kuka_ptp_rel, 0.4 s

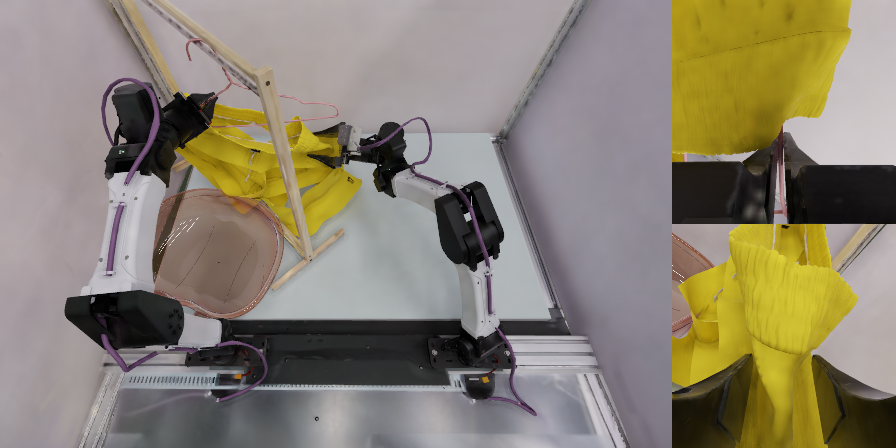R joints 27 125 91 51 -58 -21, 454 83 280, 5 98 17, 80 -14 58, 49. L joints 6 83 91 -29 10 -117, 448 295 425, 94 -7 -33, 32 48 82, 3. Camera -121 3 852, 51 3 -86, 1 -100 -3

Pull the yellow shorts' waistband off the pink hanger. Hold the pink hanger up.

R: PTP_REL {A1 -0.04, A2 -0.05, A3 -0.04, A4 -0.31, A5 0.15, A6 -0.50}
R: GRIP(11.8)
L: PTP_REL {A1 0.40, A2 -0.08, A3 -0.22, A4 0.27, A5 -0.28, A6 0.10}
L: GRIP(0.0)
